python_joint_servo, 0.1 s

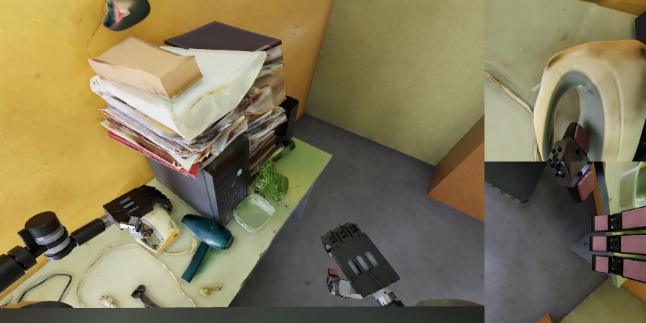R joints 94 -53 -143 -113 -72 35 82, 363 -288 145, 30 78 -55, 89 -44 -14, 48, tips -26 91 161, -30 138 166, -36 162 144, -32 181 117. L joints 49 49 149 70 23 15 105, 545 365 52, -16 -84 -52, -89 -10 44, 88, tips -30 -95 160, 6 -189 193, -3 -212 168, -2 -231 138. Torso joints 24. Base. Camera 110 -1 913, 67 0 -75, 0 -100 0
right.servo_j([1.644, -0.934, -2.494, -1.969, -1.248, 0.617, 1.436])
right.gripper.move(0.048)
right.move_thumb(-0.026, 0.091, 0.161)
right.move_index(-0.030, 0.138, 0.166)
right.move_middle(-0.036, 0.162, 0.144)
right.move_ring(-0.032, 0.181, 0.117)
left.servo_j([0.851, 0.847, 2.602, 1.223, 0.399, 0.263, 1.840])
left.gripper.move(0.088)
left.move_thumb(-0.030, -0.095, 0.160)
left.move_index(0.006, -0.189, 0.193)
left.move_middle(-0.003, -0.212, 0.168)
left.move_ring(-0.002, -0.231, 0.138)
torso.move(0.024)
base.move(0.000, 0.000, 0.000)

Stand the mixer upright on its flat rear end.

right.gripper.move(0.047)
right.move_thumb(-0.027, 0.091, 0.161)
right.move_index(-0.030, 0.139, 0.166)
right.move_ring(-0.031, 0.182, 0.118)
left.gripper.move(0.087)
left.move_thumb(-0.031, -0.094, 0.160)
left.move_middle(-0.003, -0.211, 0.168)
left.move_ring(-0.003, -0.230, 0.138)
